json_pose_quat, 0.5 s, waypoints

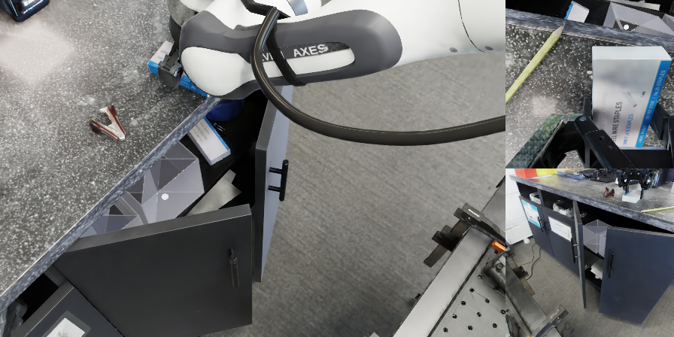R 828 29 38, 29 3 -95, -24 97 -4, 53. Camera 364 362 719, 33 -35 -88, -73 -68 0
{"arm": {"position": [0.828, 0.029, 0.038], "rotation": [0.150, -0.120, 0.981, -0.001], "gripper": 0.053}}

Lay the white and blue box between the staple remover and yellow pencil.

{"arm": {"position": [0.837, 0.033, 0.012], "rotation": [0.160, -0.129, 0.978, 0.020], "gripper": 0.013}}
